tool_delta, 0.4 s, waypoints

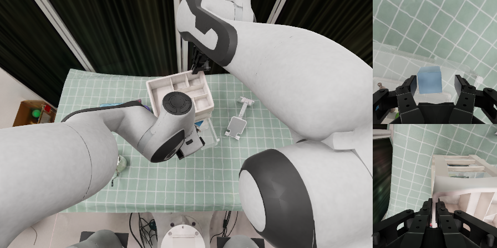R 37 602 462, -26 96 -8, 28 0 -96, 5. L -16 736 214, 0 100 -2, -86 -1 -52, 58. Camera 848, 1 93 38, 100 -1 0

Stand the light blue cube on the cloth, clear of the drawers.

R500500500500500500496 L496492504501499500501
